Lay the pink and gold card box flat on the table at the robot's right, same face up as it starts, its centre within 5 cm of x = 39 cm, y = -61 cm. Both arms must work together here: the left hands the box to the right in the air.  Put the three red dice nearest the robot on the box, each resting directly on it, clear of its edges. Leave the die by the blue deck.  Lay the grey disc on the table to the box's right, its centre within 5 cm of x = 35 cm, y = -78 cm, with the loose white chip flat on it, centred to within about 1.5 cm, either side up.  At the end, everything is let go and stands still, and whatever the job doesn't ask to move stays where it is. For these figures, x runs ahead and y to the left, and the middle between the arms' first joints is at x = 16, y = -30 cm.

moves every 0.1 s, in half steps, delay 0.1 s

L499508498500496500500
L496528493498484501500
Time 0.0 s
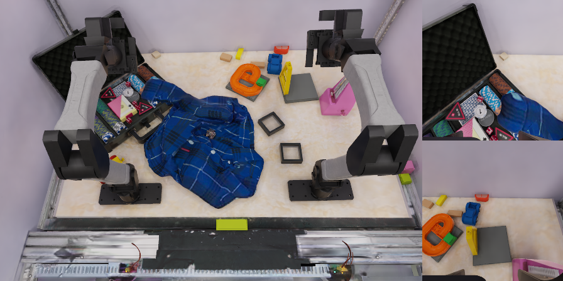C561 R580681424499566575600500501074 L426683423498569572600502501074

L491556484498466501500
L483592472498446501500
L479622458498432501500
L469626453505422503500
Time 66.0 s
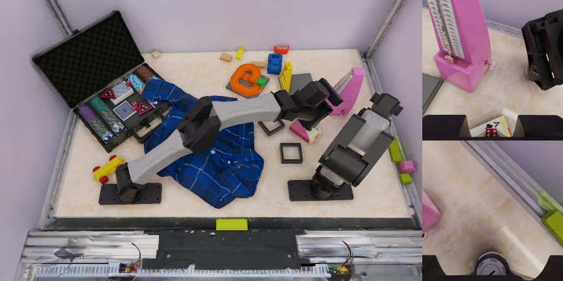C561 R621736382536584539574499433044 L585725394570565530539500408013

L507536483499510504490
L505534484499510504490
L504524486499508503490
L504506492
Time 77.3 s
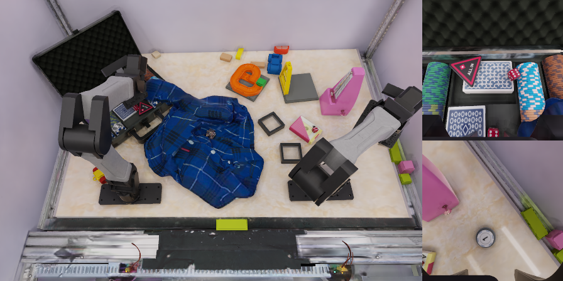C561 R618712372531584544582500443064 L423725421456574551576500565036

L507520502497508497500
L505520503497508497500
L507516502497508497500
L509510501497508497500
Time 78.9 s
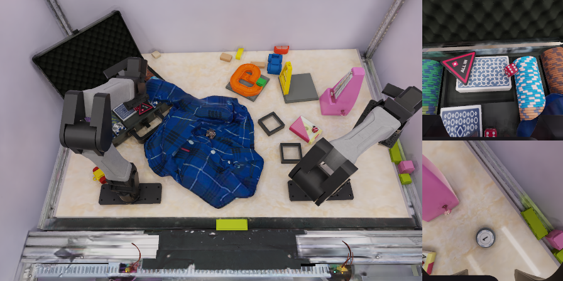C561 R618712372531584544582500443064 L424728422459575552579500562036

L500498500500500500465
L500498500500500500478
L500498500500500500488
L500500500500500500488
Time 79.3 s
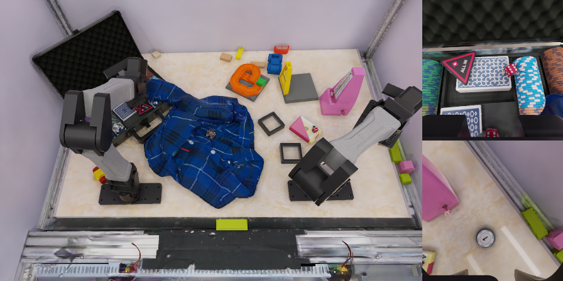C561 R618712372531584544582500443064 L424728422459575552579500562013

L500498500500498500488
L500500500
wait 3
L499454503502512499490
L499408504502524499490
L504370507504534499490
L509342514508538500490
L521364508508538500490
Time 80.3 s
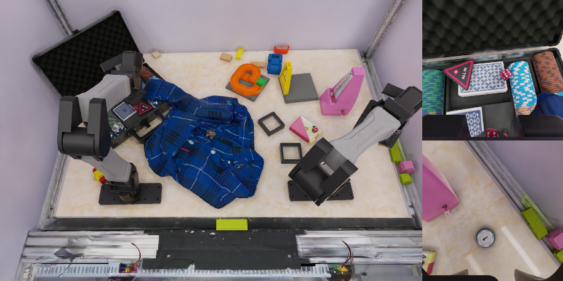C561 R618712372531584544582500443064 L424714424466574558585498553013

L531404491500538500490
L545444476492538500490
L556458472492540500490
L578462474498542501490
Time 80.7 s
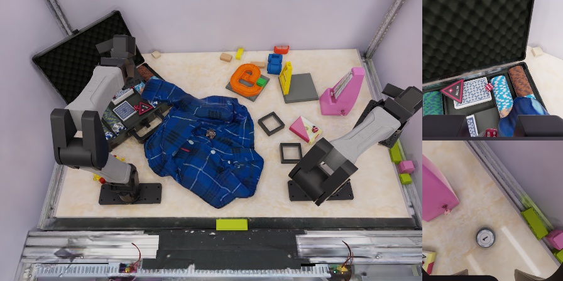C561 R618712372531584544582500443064 L428704424474574562592499540013

L593460477504544499490
L594462479506540498490
L592468480506538498490
L590472480506536498490
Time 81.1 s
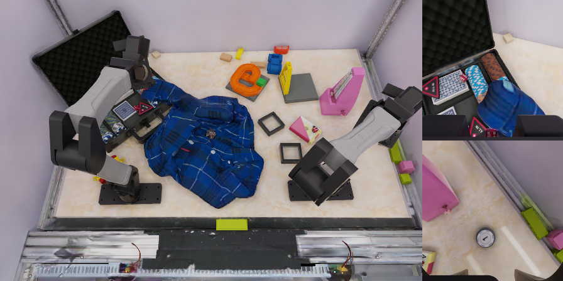C561 R618712372531584544582500443064 L443703421488574566598498520013

L590472480508536498490
L590472480508536498490
L593472482510536497490
L596472485510536497490
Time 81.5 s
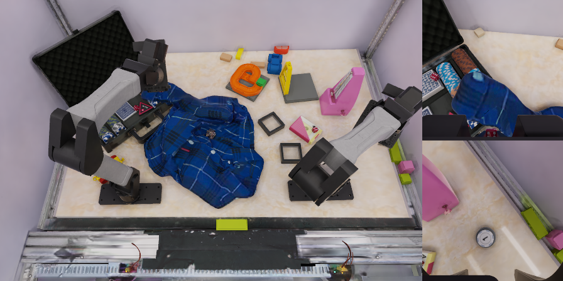C561 R618712372531584544582500443064 L457703418500574567600498502013

L569472493510526497490
L571470499511526495490
L579470505511528495490
L597470503513534494490
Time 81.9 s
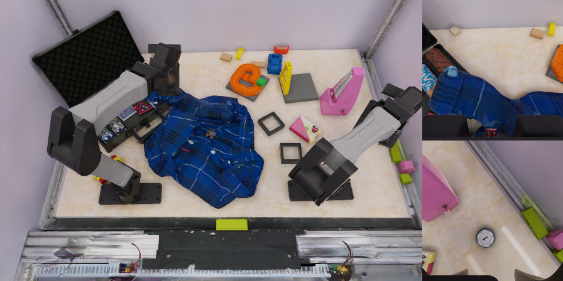C561 R618712372531584544582500443064 L466703414508574566599499489013

L609470502513536494490
L609470500512536492490
L609468502512538492490
L581468506510528493490
